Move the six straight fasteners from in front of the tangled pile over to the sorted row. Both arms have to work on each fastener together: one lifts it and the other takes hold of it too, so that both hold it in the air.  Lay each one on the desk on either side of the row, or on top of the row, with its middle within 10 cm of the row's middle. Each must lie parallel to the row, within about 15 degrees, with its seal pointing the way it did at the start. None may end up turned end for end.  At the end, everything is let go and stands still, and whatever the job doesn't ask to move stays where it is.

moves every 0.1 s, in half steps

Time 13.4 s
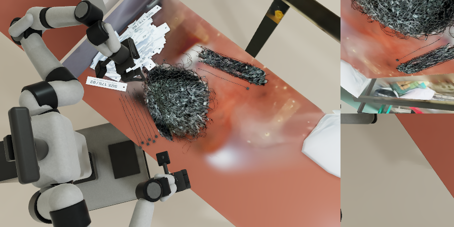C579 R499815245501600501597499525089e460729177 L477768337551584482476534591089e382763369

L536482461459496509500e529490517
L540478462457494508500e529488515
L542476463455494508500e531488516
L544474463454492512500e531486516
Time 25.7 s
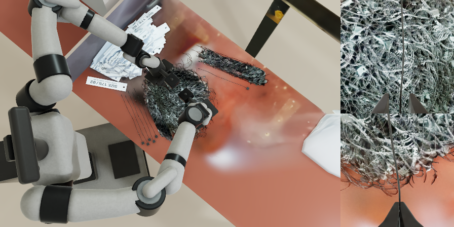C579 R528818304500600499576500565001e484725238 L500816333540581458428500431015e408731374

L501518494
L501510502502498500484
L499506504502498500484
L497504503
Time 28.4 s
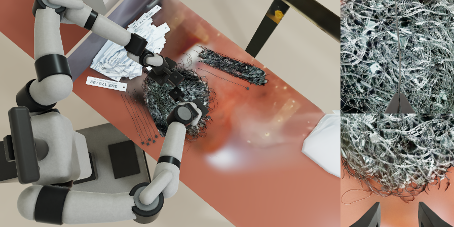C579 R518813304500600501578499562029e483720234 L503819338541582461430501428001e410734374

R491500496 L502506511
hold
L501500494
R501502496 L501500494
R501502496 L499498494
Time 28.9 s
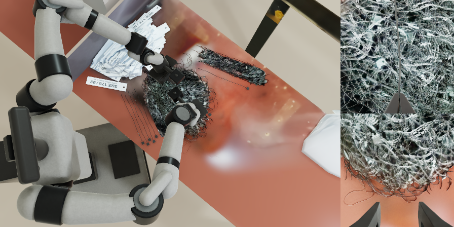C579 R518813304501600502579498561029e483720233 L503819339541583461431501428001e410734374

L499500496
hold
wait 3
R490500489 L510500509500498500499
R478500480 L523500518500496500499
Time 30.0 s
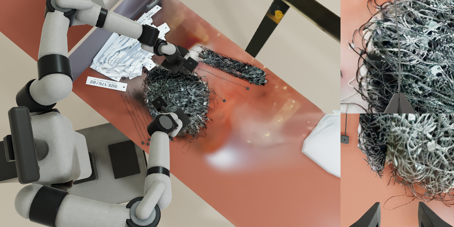C579 R500814295501600502581498558029e482717225 L517820352544583466439500421001e418741373

R391512474498516501500 L590512571500482500499
R391520485498516500500 L589518568500482500499
R395546492500514502500e524586495 L588528564500484500499
R398566497501514504500e526622502 L586536561498484500499
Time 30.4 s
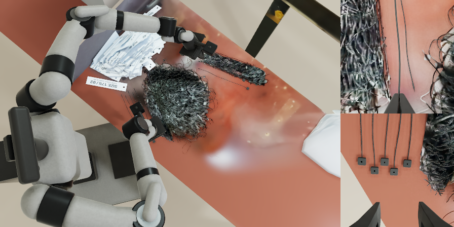C579 R480821290503600499588498548029e484726223 L535825368548583472450500413001e431750368

R421576502503514505500 L573538548498486500499
R439576504503510505500 L564536535498488500499
R466558504501508502500 L551524520499494498499
R479544501499506504500 L538514511500496498499
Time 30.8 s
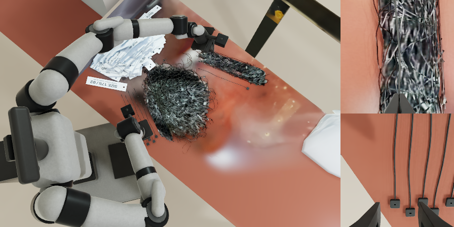C579 R470833290501600501591499542029e485745224 L545833377549584476458499409001e444757360

R491522502e500510510 L522504503
R498508501e500496508 L511498498
R503500507 L504494501
R504500509 L503494505
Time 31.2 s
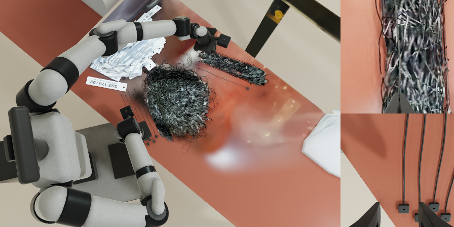C579 R468835289500600499591500541029e485746225 L547833377549584476458499409001e447757357

R504500509 L503496505
R504500507 L503494505
R501500504 L501496502
hold
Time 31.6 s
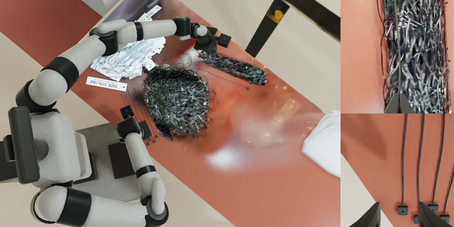C579 R468836289500600499591500541029e485747225 L547833377550583476458499409001e447757357

hold
hold
R501514504500500500486 L500508500500504500499
R503526507500498500486 L498516500500508500499
R498532508500496500493 L497524497500510500499
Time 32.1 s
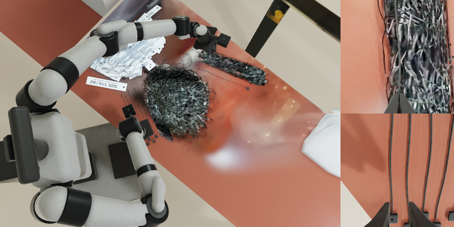C579 R470838291502600500591498542014e485747226 L547834378549583475455500411001e448757357

R491534502 L498526491498510500499
R494526501 L496528491498508501499
R494520499e500498508 L496528493
R495514497e500496508 L497520493
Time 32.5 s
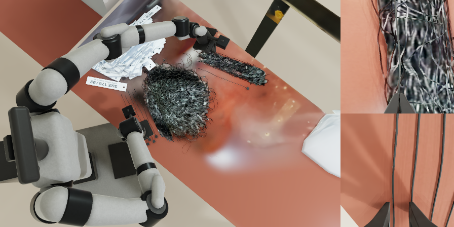C579 R470843291501600500590499543014e485749228 L547838378548583473451500413001e450759354

R497508497 L500514492
R495510495 L499510494
R493510494 L497510495
R494510492500500502494 L497508495500500500514
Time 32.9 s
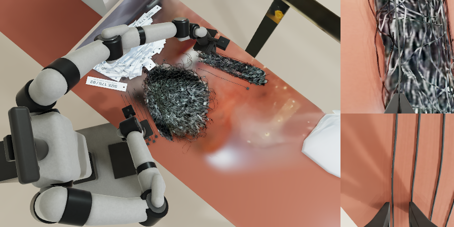C579 R470843292502600500590498543013e485749229 L547839377549583473451500413002e450759354

R494510492500500502494 L499508498500500500508
R490512491500500502495 L499506498500500502505
R487512493 L498504500
R485512492499500504495 L499490496
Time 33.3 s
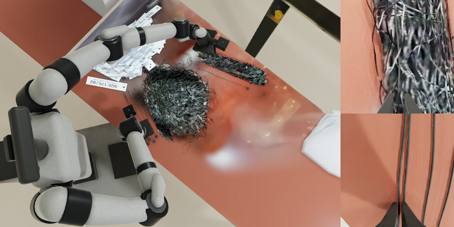C579 R471843292504600501590496543002e485749229 L547839376548583472451500413008e450759354

R484512490 L500478498
R484512490e499496504 L500450502500500498521
R486510491e499496504 L497430514502496499521
R486496489497500505500 L480416508504500499512
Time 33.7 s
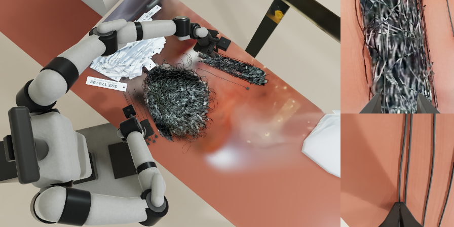C579 R471843292503600502590496543000e485747229 L546830373548583470449498414028e445755359

R486482489497500505500 L463416493502506499500
R496448493 L443436480502508500500
R511420496498498501500 L429454479504508501500
R556414507499492498500 L421472469504508501500
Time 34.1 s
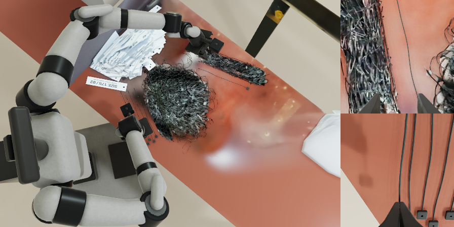C579 R470833292499600501589500545000e485739228 L536817364547582466442499418028e432746369

R584422511497484497500 L420484465502508500500
R615442519499482496500 L418496462501508502500
R621462520499484496500 L419496460502508500500
R623476521499484498500 L422492457502508499500
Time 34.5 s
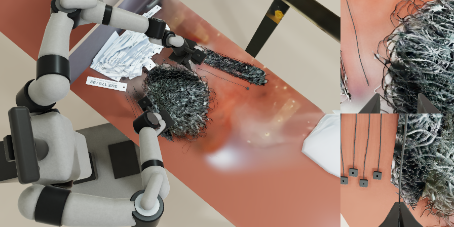C579 R492822297500600501583499556000e483721230 L520815353544582463436499423028e419738373

R616482521498484500500 L423490459502508500500
R613486525498482500500 L423492459502510500500
R609486526500482500500 L426490456502510499500
R596486529500484500500 L435490462502508499500
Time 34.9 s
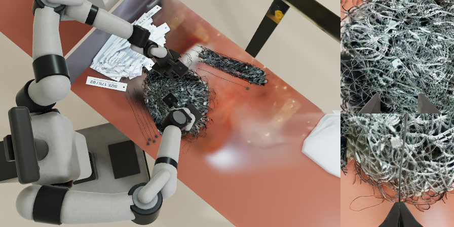C579 R517819301501600500575499566000e483720234 L504814342540582459430499428028e410731374

R579492523500488500500 L446488469500506498500
R549498518500490502500e508526516 L465490484
R532498514500494502500 L476494490502502499500
R513502507 L490496500
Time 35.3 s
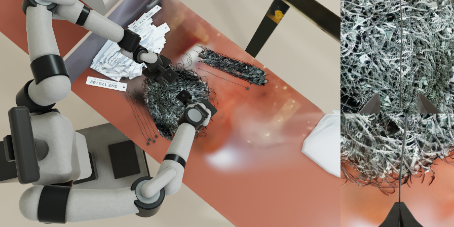C579 R528818304502600500571499570000e484723238 L497813337539582458428498430028e406726374

R501504502 L499496504
R495502503 L503496507
R497502503 L503496507
L503498507
L503498507
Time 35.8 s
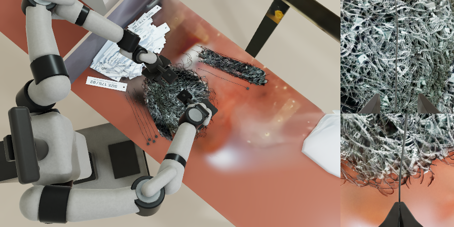C579 R528818304501600500571499570000e484724238 L497813337539582458428499430028e405726374

L501498506
L501498504
hold
hold
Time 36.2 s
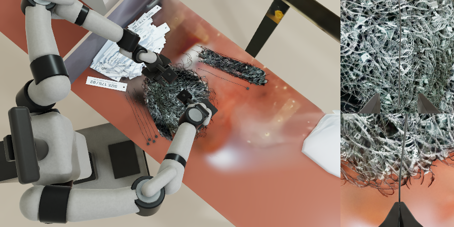C579 R528818304501600500571500570000e484724238 L497812337540582459428500430028e405726374

hold
L506512493500502500487
L511522486500502500487
L517530481500502502493
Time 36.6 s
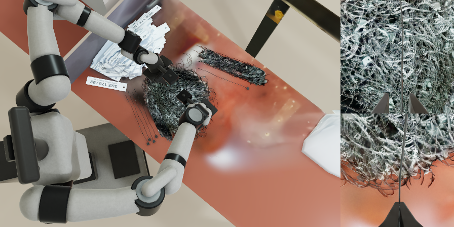C579 R528818304501600500571500570000e484724238 L498814336540582459428500431015e406728374

L516532477
L512526484
L509516490
L505508497500500500485
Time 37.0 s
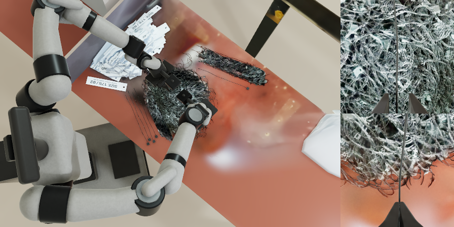C579 R528818304501600500571500570000e484724238 L500819333539582458427499432009e410732374

L502504499500500500485
hold
hold
hold
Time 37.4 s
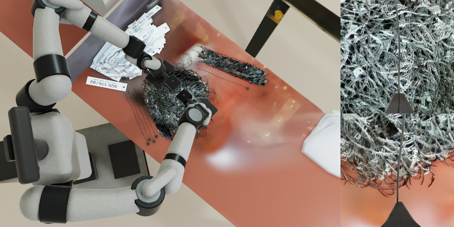C579 R528818304501600500571500570000e484724238 L500819333539582458427500432000e410732374

hold
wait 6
R500500498500500500514
R500500498500500500512
R498500500500500500510
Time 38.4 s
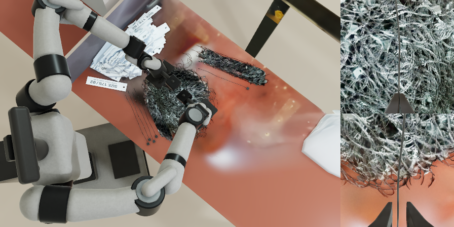C579 R528818304501600500571500570011e484724238 L500819333539582458427499432000e410733374

hold
hold
hold
R501490496500500500519
R499482494500500500519
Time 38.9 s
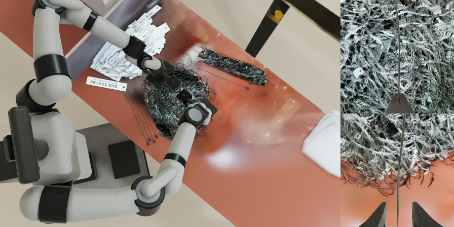C579 R528817304501600500571499571024e484723237 L500819333539582458427499432000e410733374

R481478469500500500510 L512500511500498500500
R460478443 L524502520500494500500
R440490424500506500500 L547502538500490500500
R427500417498510500500 L561504545498488501500
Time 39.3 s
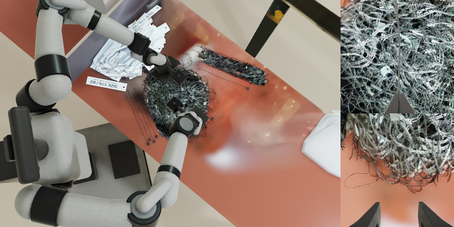C579 R517814295500600501571499570029e482716228 L508819340542583462431501428000e413736374

R405506443498514500500 L581502558498482501500
R394504469500520498500 L590504562498480501500
R385508490500520498500e501508480 L595510561498482501500
R384516495498520500500e511528490 L595518561498482501500
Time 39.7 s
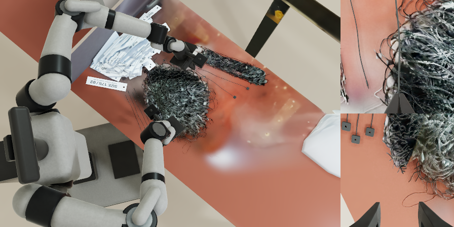C579 R495816289502600500580499560029e480715222 L526821356546583469443501418000e424744371

R392544497499520504500 L593530559498482501500
R400562505501518502500 L592536554498482500500
R419574506501516502500 L579538541498486500500
R433574507501514504500 L569536531496490499500
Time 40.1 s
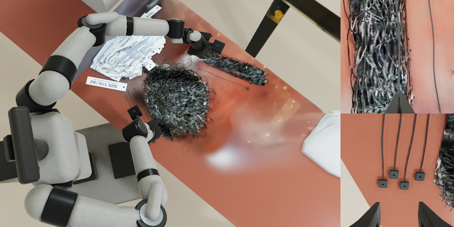C579 R478828289502600501587498549029e484730223 L542830371549584476455500411000e439754364

R460556503499510504500 L554524515496494499500
R475542500499508504500 L540512505498496500500
R492518500 L526500494
R494508499 L514492491
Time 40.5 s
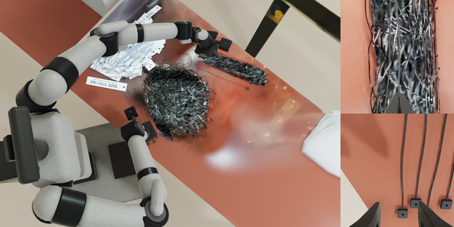C579 R473835289499600501589500545029e485740224 L548833373549584477458499409000e447757357

L505492495
L505492497
R504498499 L504494499
R504498499 L504494499
L504494499
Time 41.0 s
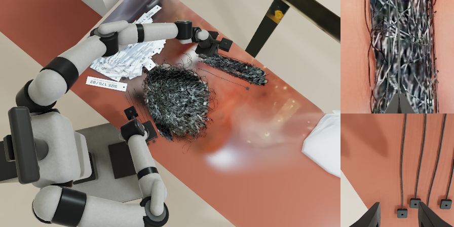C579 R473835289500600501589500545029e485740224 L548833373550584476458499409000e447756357

L502496499
hold
hold
hold
R502512500500496500486 L500508500
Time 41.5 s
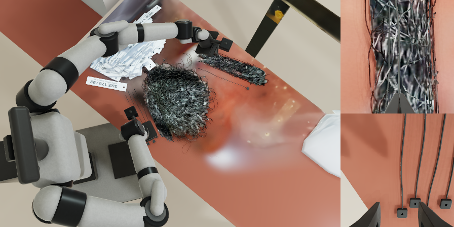C579 R474835289500600500589500545025e485741225 L549832373550583476458500409000e448757357

R501526502500492498486 L500518500
R499534504500492500493 L498526500
R491536502500492502500 L497530497
R491528504 L497530497
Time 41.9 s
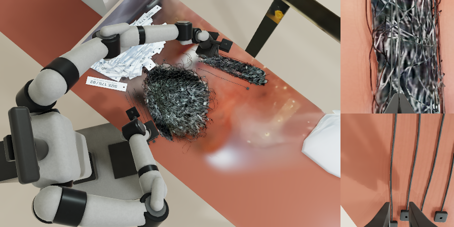C579 R475841290502600500588498548014e485742227 L549836373550583477458500409000e449758355

R489522502 L497524497
R490516500 L497518497
R490514498 L497514497
R490512498 L496512499
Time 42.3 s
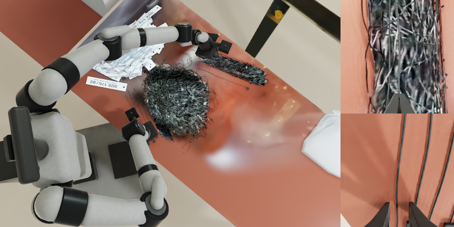C579 R474843289501600499587499549014e485744227 L549838373550583477457500409000e450759354

R492510498 L498510501
R494508499501498502494 L498508501500500500514
R492508498501498502494 L496506499500500500509
R492508498501498502494 L496506499500500500505
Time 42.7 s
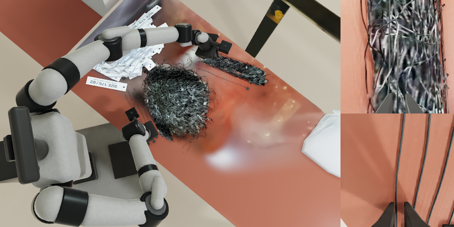C579 R475843290502600500587498549006e485744227 L549839373550583476457500410009e450759354

R491508496 L498504500
R489508495500498502495 L496492501
R489508495 L495478503
R489508493 L495448505502498500522
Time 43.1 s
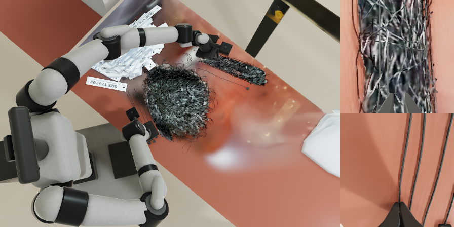C579 R475843290503600501587497549001e485744227 L549837370550583475456499410013e448758356

R487508493 L491426510502498500522
R487492493 L474410498502506499512
R487474493 L450412486502510499500
R502438500499496504500 L422440475502512500500
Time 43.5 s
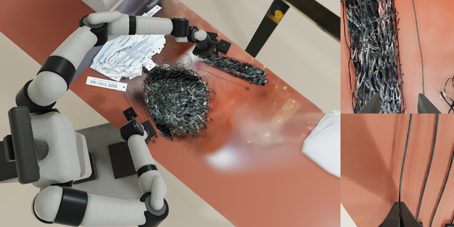C579 R472840290500600500586500551001e485741227 L543819365550581470450499413029e438750365

R524412502 L408464472504512501500
R574406519501490496500 L402486463503514503500
R600420528500480498500 L401496458501514502500
R632444531501478494500 L403496457502514500500
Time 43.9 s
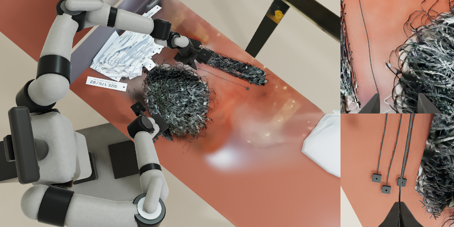C579 R487825294499600500581501559001e484724228 L525815354546582465440500420029e422740372

R638464532501480496500 L404494455502514500500
R633476537500478498500 L406492455501512502500
R626478542500476498500 L408492454500512500500
R608480540500478500500e508524527 L419492460500512500500
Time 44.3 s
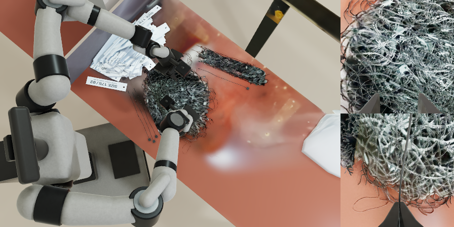C579 R515819300501600500572499570001e483721232 L507813342542582460432499427029e411731374

R591486532500482500500e510532527 L430492467502510500500
R555500519499488504500 L451494480502506500500
R538500515500492502500 L466494486502506499500
R513498513500494502500 L486496499
